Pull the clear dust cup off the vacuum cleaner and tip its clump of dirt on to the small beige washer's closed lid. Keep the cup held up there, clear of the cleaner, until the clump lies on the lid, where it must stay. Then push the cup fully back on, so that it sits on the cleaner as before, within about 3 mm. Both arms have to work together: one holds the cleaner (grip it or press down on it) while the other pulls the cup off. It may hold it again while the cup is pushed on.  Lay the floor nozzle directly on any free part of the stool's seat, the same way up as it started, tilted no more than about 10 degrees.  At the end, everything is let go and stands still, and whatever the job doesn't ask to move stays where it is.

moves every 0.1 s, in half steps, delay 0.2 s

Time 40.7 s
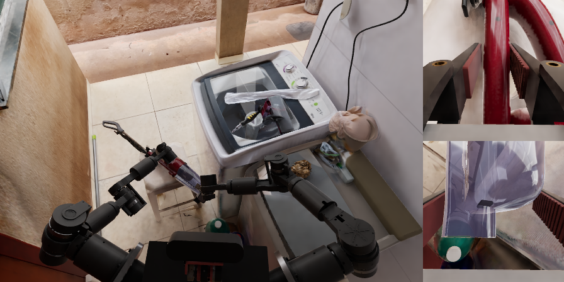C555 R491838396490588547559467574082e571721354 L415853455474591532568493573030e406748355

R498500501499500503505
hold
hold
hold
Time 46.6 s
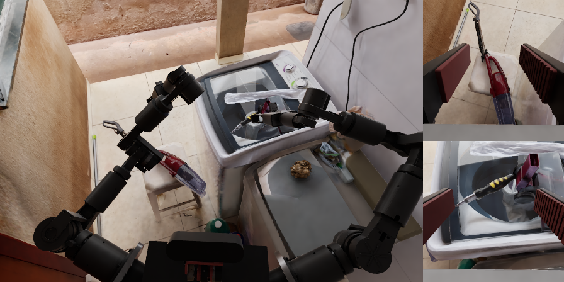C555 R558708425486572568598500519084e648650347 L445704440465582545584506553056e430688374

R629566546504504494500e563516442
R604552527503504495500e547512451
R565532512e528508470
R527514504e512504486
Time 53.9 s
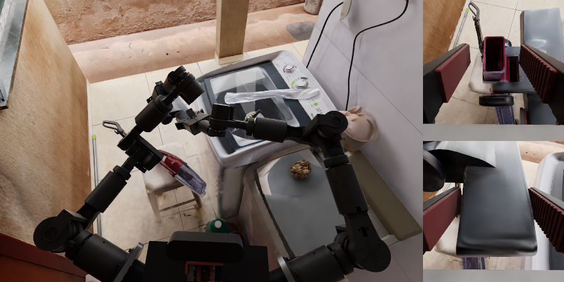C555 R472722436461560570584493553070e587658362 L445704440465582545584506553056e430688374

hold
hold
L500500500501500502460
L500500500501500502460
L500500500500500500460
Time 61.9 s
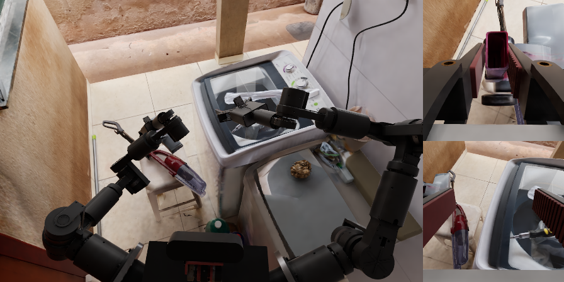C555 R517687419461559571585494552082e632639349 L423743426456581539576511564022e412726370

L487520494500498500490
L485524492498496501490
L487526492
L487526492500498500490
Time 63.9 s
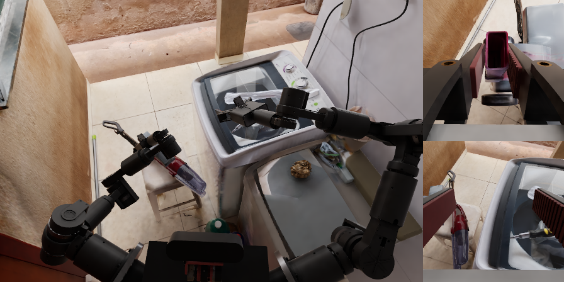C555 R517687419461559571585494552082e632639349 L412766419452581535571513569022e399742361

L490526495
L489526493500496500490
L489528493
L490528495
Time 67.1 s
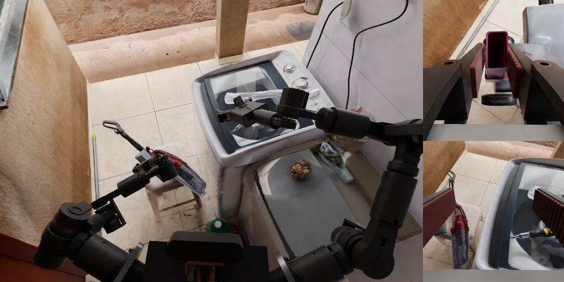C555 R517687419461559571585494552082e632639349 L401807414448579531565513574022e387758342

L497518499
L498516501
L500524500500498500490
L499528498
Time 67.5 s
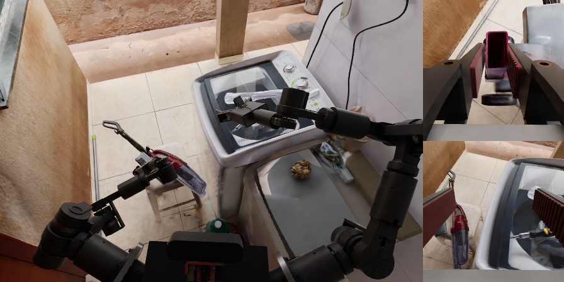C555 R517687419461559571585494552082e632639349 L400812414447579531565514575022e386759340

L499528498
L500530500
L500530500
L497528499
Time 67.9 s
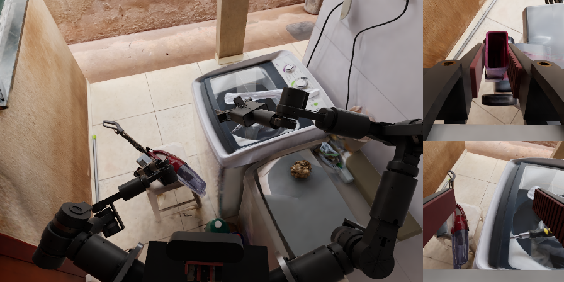C555 R517687419461559571585494552082e632639349 L401817414448579531565514575022e386759339

L497528499
L500516500
L500516500
L500520500
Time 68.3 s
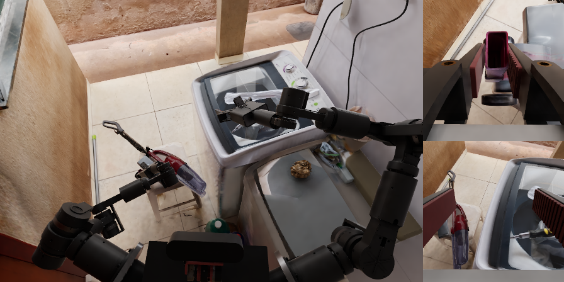C555 R517687419461559571585494552082e632639349 L401823414448579531565514575022e386760337

L502520499
L500518500
L500516500
L500514500
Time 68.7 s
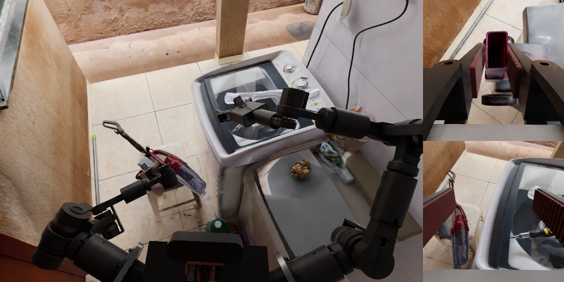C555 R517687419461559571585494552082e632639349 L401827414448579531565514575022e386761337

L500514500
L500512500
L502510499
L500510500
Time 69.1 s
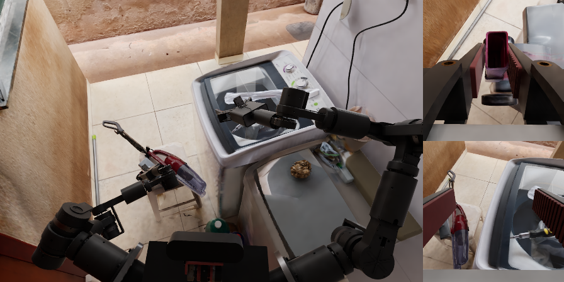C555 R517687419461559571585494552082e632639349 L401830414448579531565514575022e387761336

L500510500
L500508500
L500506500
L500506500
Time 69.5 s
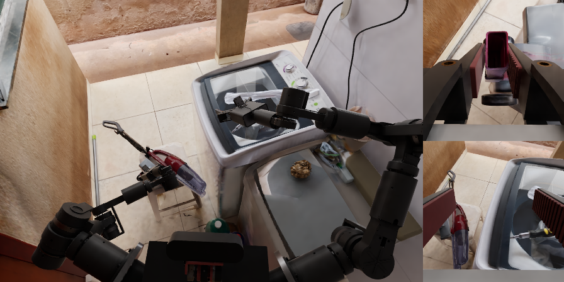C555 R517687419461559571585494552082e632639349 L401832414448579531565514575022e387761336

L500506500
L500506500
L500506500
L500504500
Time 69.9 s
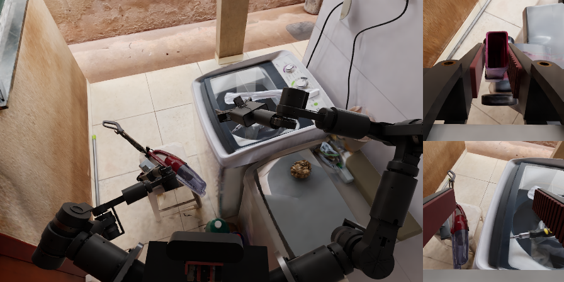C555 R517687419461559571585494552082e632639349 L401833415447579531565514575022e387761336

L500504500
L500506500
L500506500
L502504499
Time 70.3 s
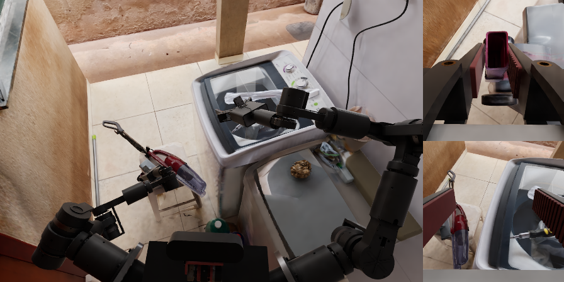C555 R517687419461559571585494552082e632639349 L401834415448579531565514575022e387761336

L500504500
L500504500
L500506500
hold
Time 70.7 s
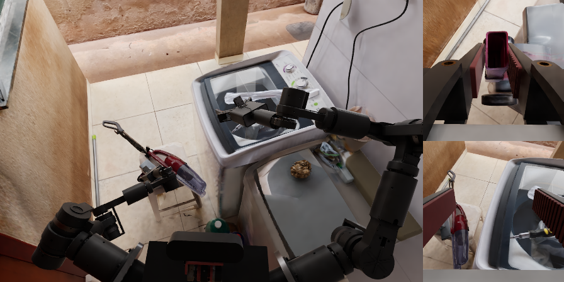C555 R517687419461559571585494552082e632639349 L401835415447579531565514575022e388761335

hold
hold
hold
hold
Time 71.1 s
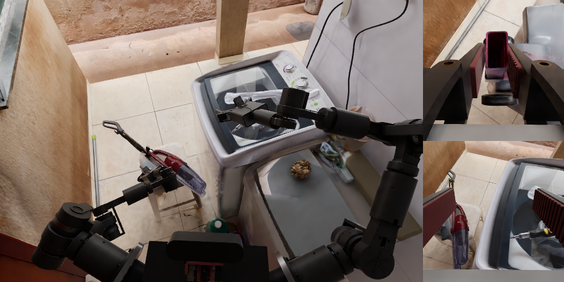C555 R517687419461559571585494552082e632639349 L401836415447579531565514575022e388761336

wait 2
L509506503
L519512506
L524514509
L521512508
L516514505
L512518504
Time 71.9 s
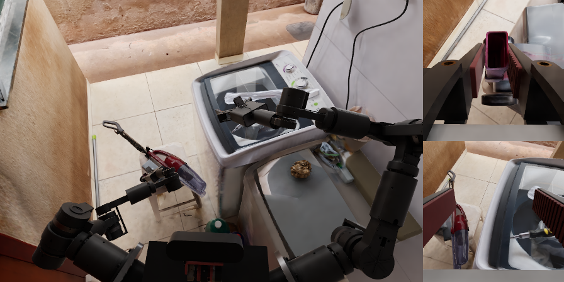C555 R517687419461559571585494552082e632639349 L405838416447579531565514575022e391761336

L507520502
L502520499
L500512500500500500532
L502506499500498500532
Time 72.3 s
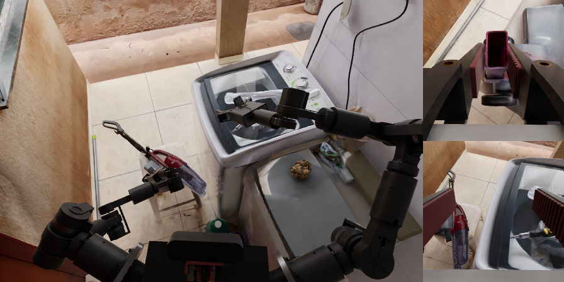C555 R517687419461559571585494552082e632639349 L406841417447579531565513575022e394761337

L503506497499500498528
L499500498500500500510
hold
hold
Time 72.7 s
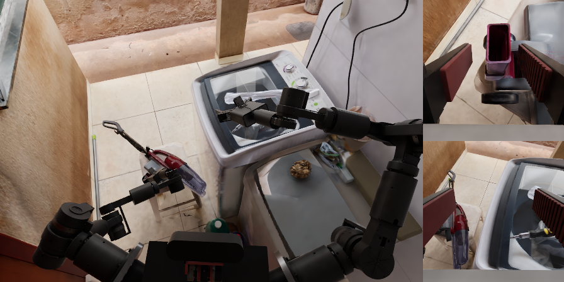C555 R517687419461559571585494552082e632639349 L407843417447579531564513576052e395761337

hold
L521468487
L543438476
L549424476
L539420479e510488518
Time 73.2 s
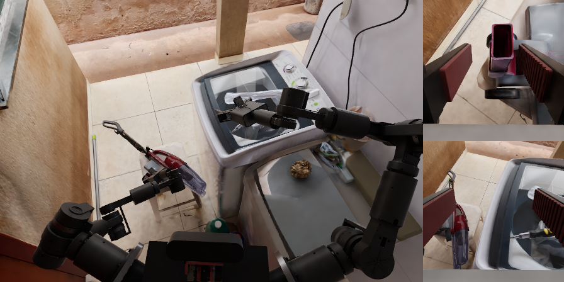C555 R517687419461559571585494552082e632639349 L409839415447579530563514576052e395761337

L536420482e509486522
L537418484
L522452491
L508488499
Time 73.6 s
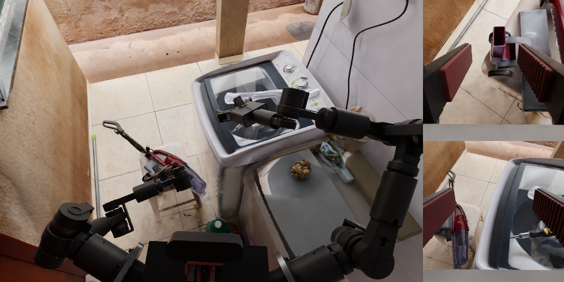C555 R517687419461559571585494552082e632639349 L417822410447579531564514576052e398759340

hold
hold
hold
hold
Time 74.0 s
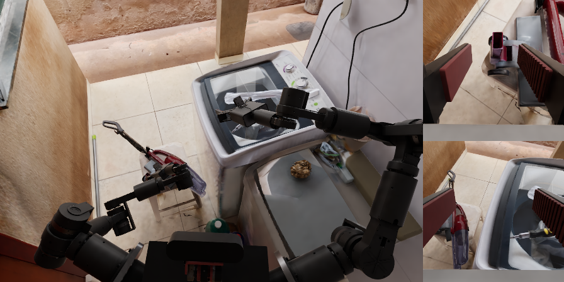C555 R517687419461559571585494552082e632639349 L419817410447579531564513576052e400758341

hold
hold
hold
hold
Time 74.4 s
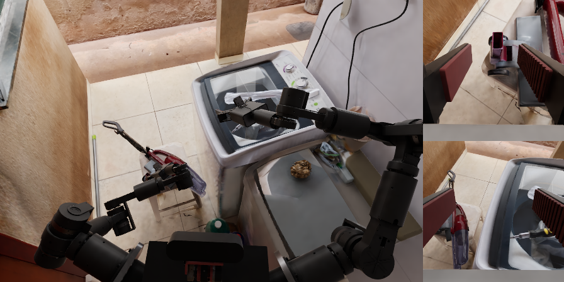C555 R517687419461559571585494552082e632639349 L419817410447579531564513576052e400758341

hold
hold
hold
hold
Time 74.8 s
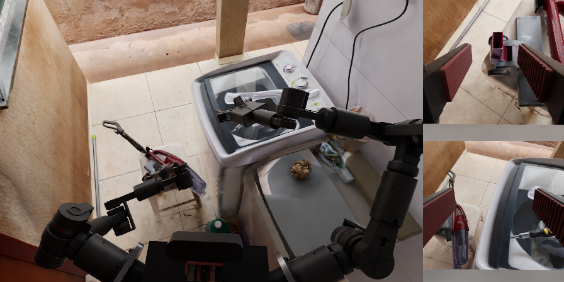C555 R517687419461559571585494552082e632639349 L419817410447579531564513576052e400758341

hold
hold
hold
hold
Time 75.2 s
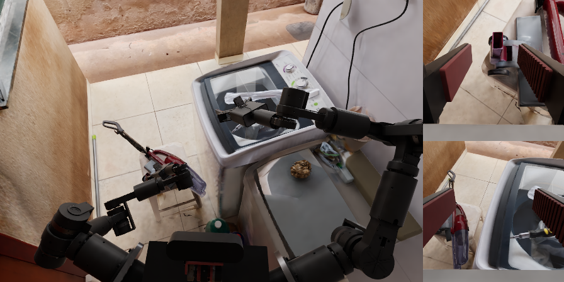C555 R517687419461559571585494552082e632639349 L419817410447579531564513576052e400758341

done
